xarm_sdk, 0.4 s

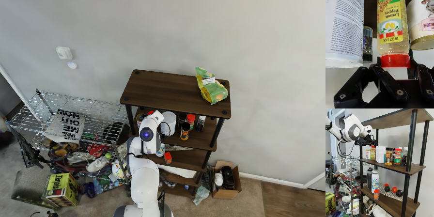R 718 172 487, 80 17 -58, -19 98 2, 55. Camera -20 -75 1469, 63 15 -76, 23 -97 0
arm.set_servo_cartesian([717.9, 172.0, 487.4, 178.2, 54.6, -170.2])
arm.set_gripper_position(531)

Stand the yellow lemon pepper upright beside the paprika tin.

arm.set_servo_cartesian([718.2, 166.1, 497.4, 179.4, 55.9, -169.0])
arm.set_gripper_position(424)
